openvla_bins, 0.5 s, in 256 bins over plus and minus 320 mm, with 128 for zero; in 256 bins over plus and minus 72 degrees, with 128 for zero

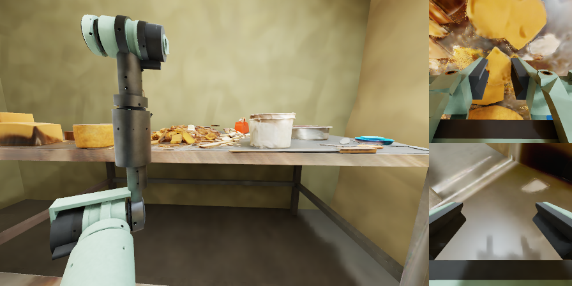R 791 719 265, 54 55 64, 69 14 -71, 75. L -309 -17 601, -1 99 15, 41 14 -90, 27. Base. Head 46 10. Camera 97, 0 -99 -15

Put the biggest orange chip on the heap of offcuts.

128 128 128 128 128 128 255 128 119 127 128 128 128 81 128 128 128 128 128
